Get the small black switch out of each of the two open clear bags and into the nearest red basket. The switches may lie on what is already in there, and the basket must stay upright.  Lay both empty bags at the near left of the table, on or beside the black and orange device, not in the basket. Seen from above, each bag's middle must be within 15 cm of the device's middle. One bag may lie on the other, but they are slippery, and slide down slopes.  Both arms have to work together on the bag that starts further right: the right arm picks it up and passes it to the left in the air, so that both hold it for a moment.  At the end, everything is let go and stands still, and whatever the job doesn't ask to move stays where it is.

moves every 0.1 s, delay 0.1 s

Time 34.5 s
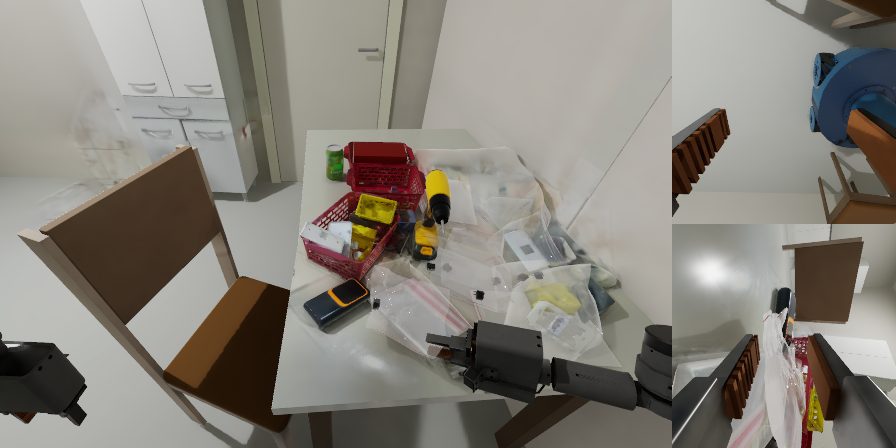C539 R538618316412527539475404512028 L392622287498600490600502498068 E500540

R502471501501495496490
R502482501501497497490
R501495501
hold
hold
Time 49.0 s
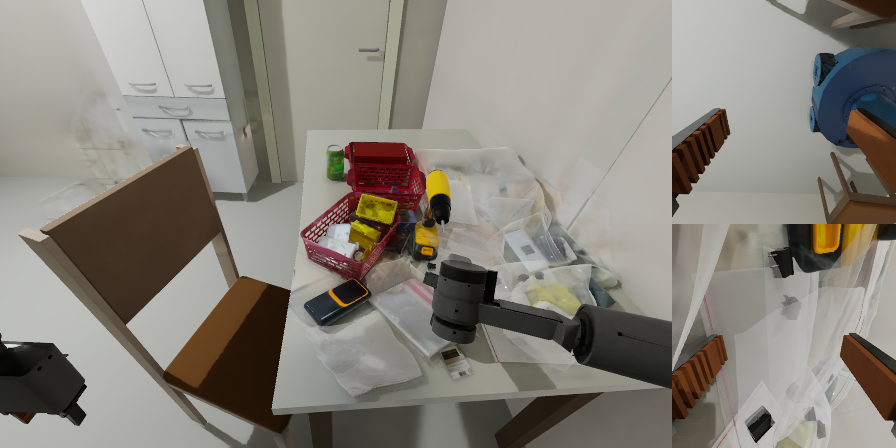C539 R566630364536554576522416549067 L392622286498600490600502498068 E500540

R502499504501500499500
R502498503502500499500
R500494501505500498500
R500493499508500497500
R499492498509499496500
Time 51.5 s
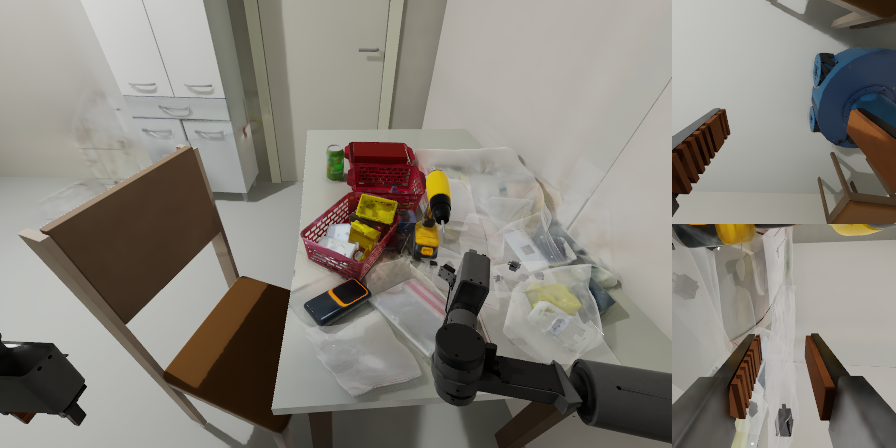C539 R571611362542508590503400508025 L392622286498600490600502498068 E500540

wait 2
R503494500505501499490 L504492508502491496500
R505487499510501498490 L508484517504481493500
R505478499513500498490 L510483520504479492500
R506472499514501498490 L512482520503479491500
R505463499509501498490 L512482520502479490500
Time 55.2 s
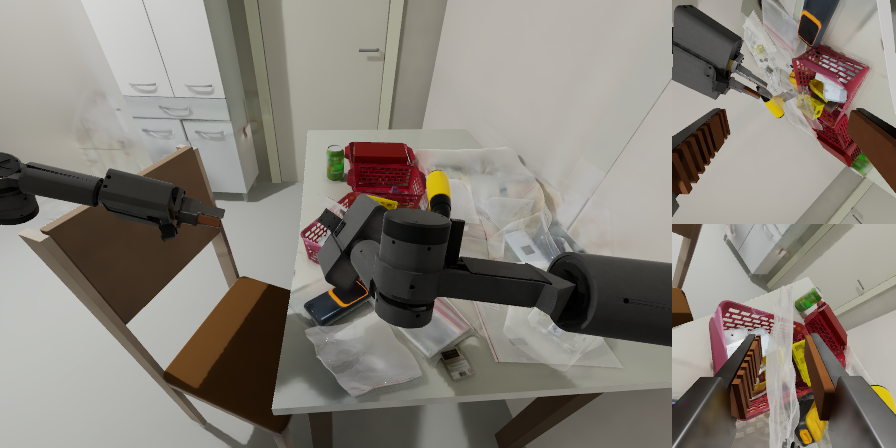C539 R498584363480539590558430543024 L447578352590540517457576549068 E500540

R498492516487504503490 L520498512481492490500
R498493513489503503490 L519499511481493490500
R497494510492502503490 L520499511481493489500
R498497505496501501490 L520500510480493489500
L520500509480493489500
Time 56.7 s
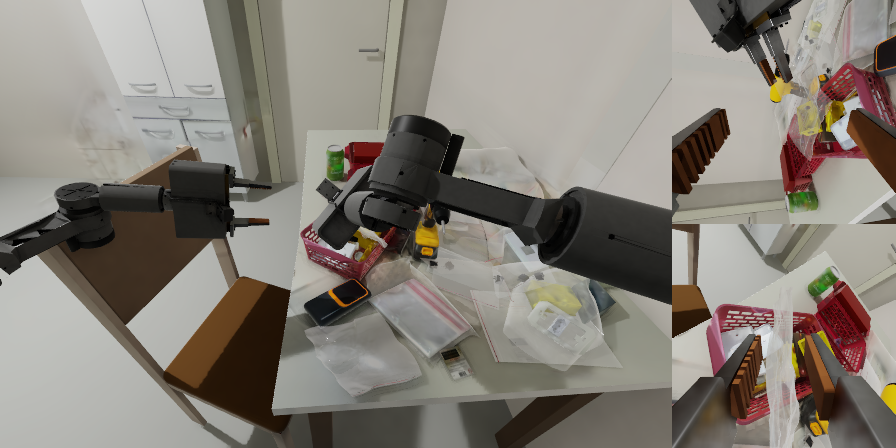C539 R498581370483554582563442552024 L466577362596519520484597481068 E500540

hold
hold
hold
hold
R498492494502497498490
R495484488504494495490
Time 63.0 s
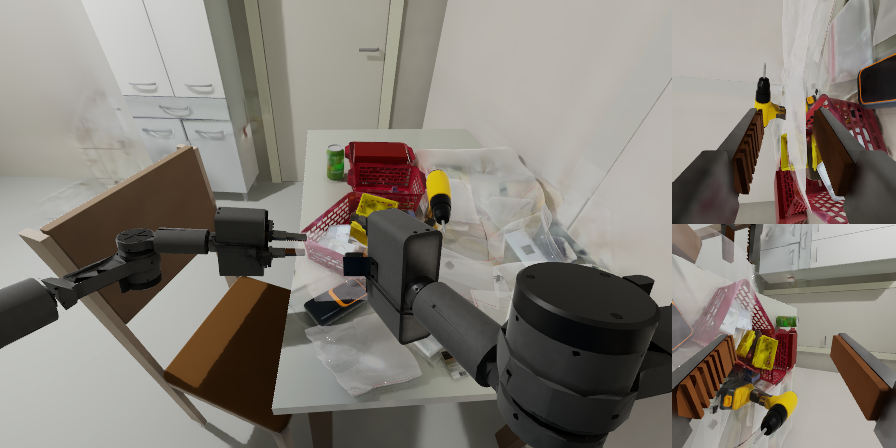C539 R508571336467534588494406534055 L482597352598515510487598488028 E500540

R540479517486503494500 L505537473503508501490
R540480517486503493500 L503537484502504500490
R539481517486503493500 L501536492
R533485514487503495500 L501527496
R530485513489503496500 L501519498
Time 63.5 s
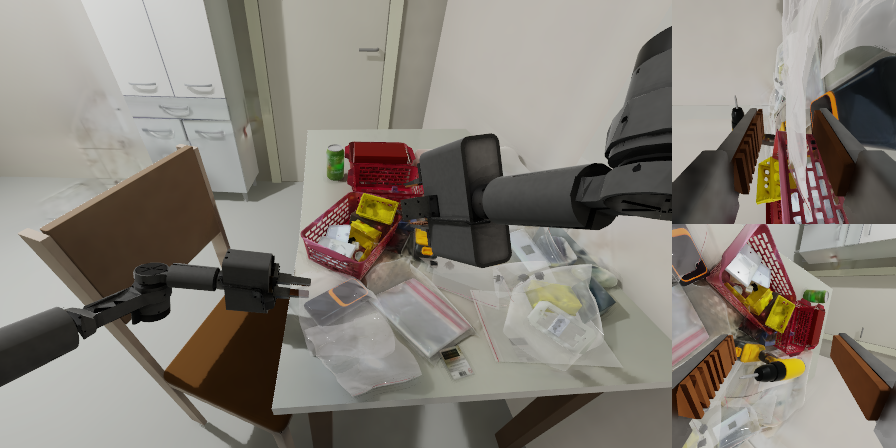C539 R529562345478560577483420558055 L484616342599515501485599494028 E500540

R516492507494502498500 L500512499
R504498502 L500508499
L500504500500501500527
L501501500500501500527
L501500500500500500509
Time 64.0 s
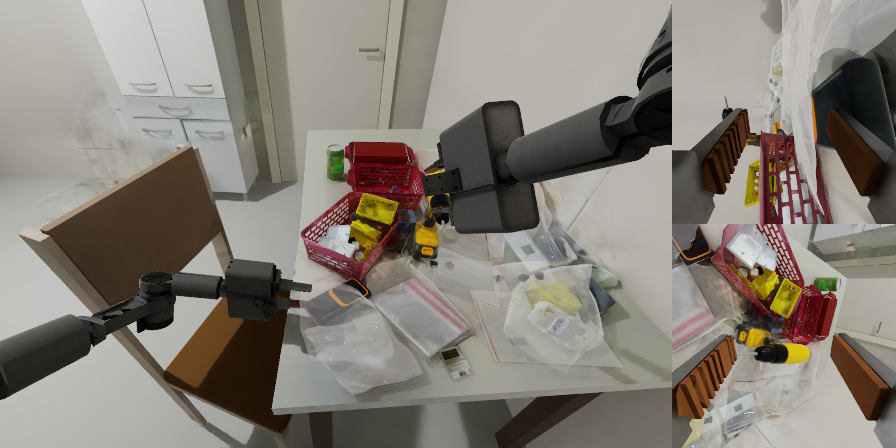C539 R535559348482566573483425564055 L484621341599515500485599493054 E500540

hold
hold
hold
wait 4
L493498500
L486498499
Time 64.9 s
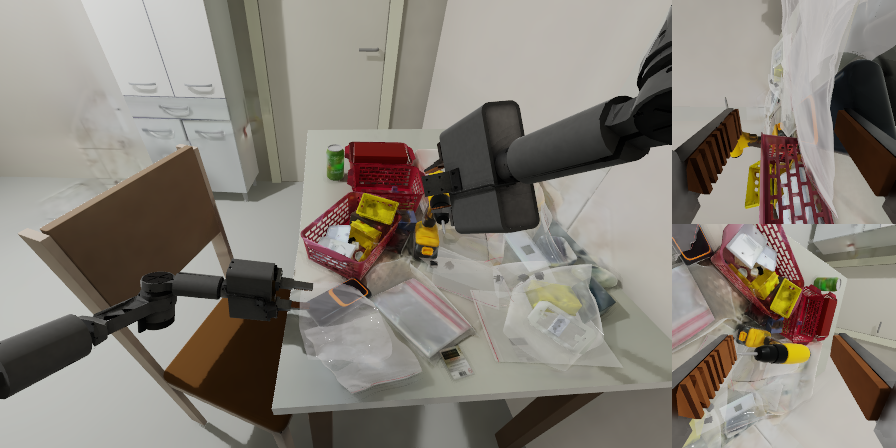C539 R535559348482566573483425564055 L484621341599515500485599493054 E500540

L474494500
L466489500
L464478501
L465469501
L479481501
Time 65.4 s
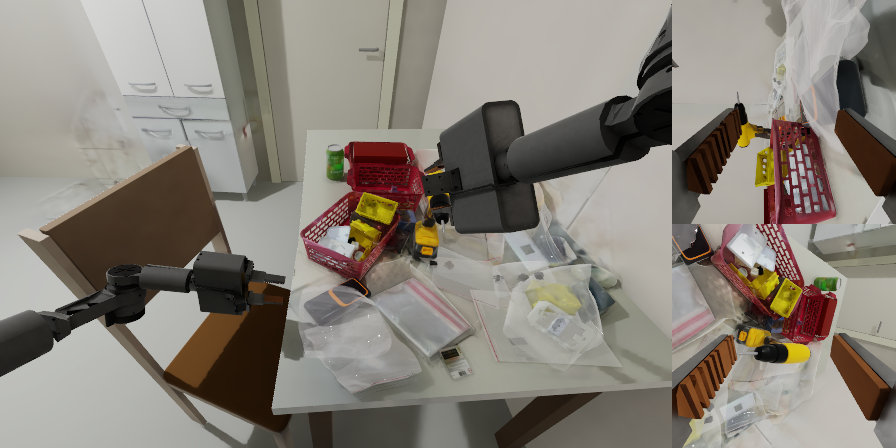C539 R535559348482566573483425564055 L469614341599515500485599493054 E500540

L494496500
hold
hold
hold
hold
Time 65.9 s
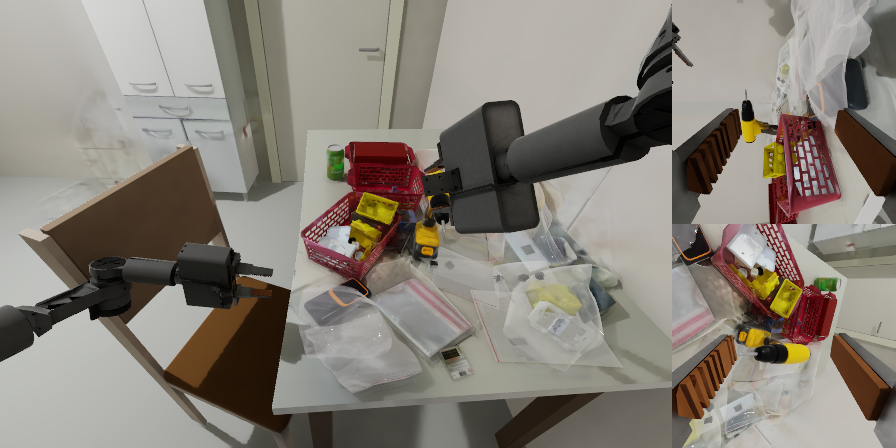C539 R535559348482566573483425564055 L466611341599515500485599493054 E500540

hold
hold
hold
hold
hold
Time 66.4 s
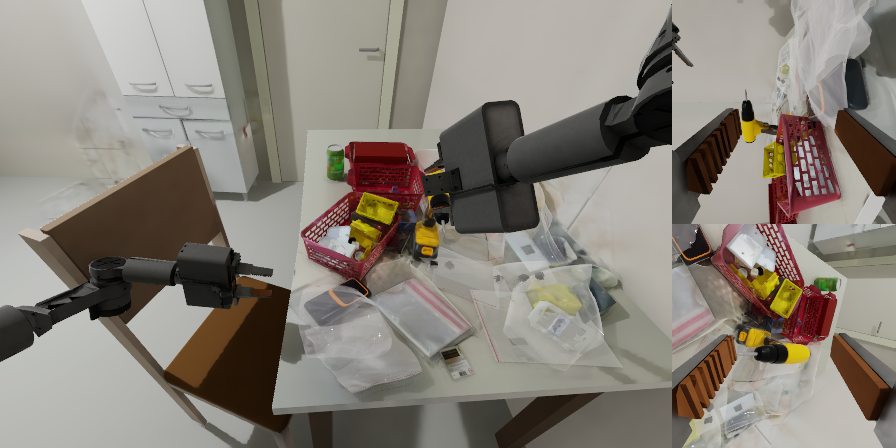C539 R535559348482566573483425564055 L466611341599515500485599493054 E500540

hold
hold
hold
hold
hold
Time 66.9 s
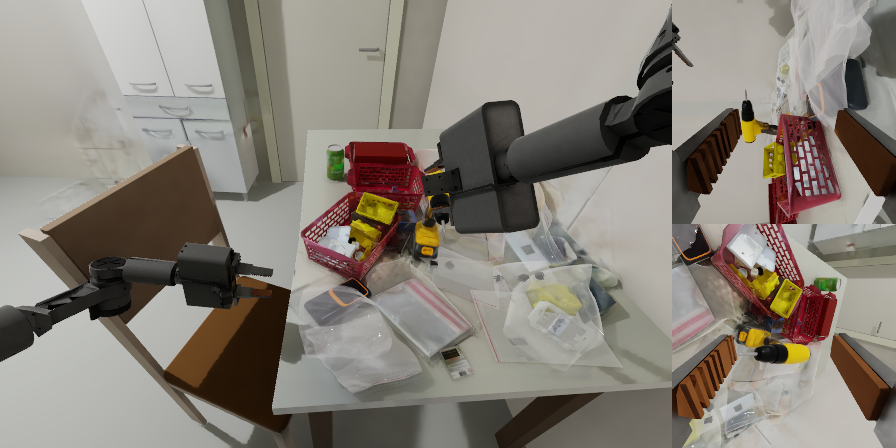C539 R535559348482566573483425564055 L466611341599515500485599493054 E500540

done
